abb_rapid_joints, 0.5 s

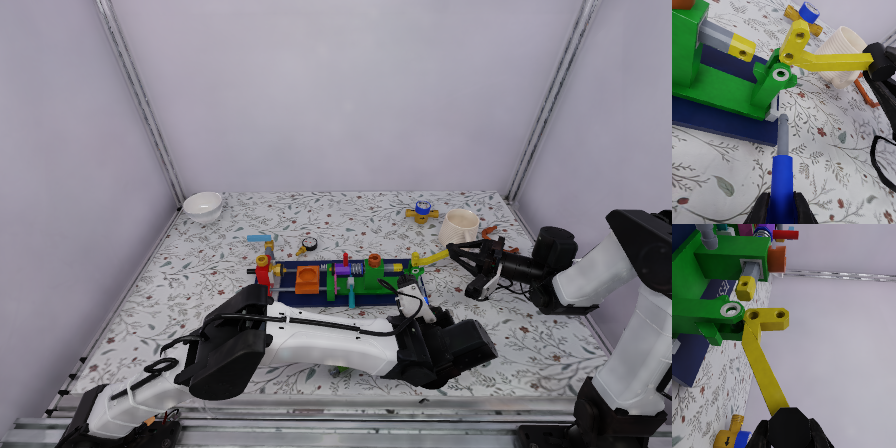R joints -1 103 27 65 -63 -102, 350 -253 135, 47 88 -9, -1 10 99, 19. L joints -82 147 122 -27 -56 -80, 221 -167 91, 87 -23 -43, 2 -87 49, 12. Camera -173 6 660, 77 2 -64, 1 -100 -2
T_ROB_R: MoveAbsJ [-0.9,103.3,27.3,65.4,-62.5,-102.1], vmax, fine, tool0;
T_ROB_R: g_MoveTo 19.5;
T_ROB_L: MoveAbsJ [-81.7,147.1,121.6,-26.7,-55.9,-80.2], vmax, fine, tool0;
T_ROB_L: g_MoveTo 12.1;

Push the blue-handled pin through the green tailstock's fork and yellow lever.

T_ROB_R: MoveAbsJ [-0.9,103.3,27.3,64.7,-62.3,-102.1], vmax, fine, tool0;
T_ROB_R: g_MoveTo 0.0;
T_ROB_L: MoveAbsJ [-81.4,147.1,121.7,-26.8,-55.9,-80.4], vmax, fine, tool0;
T_ROB_L: g_MoveTo 0.0;
